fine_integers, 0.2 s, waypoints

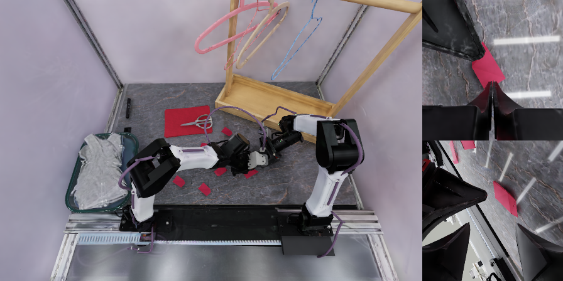R 243 -156 56, -27 77 -57, 23 -53 -82, 57. L 213 -97 40, -2 -70 -72, -100 1 1, 0. Camera -99 27 857, 49 4 -87, 3 -100 -3
24346,-15613,5558,-21468,-4145,1652,5729,21283,-9682,4004,17562,-17687,7003,0

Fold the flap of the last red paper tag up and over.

24191,-15552,5323,-21443,-4213,1727,5785,21268,-9743,4445,17441,-17653,7104,0
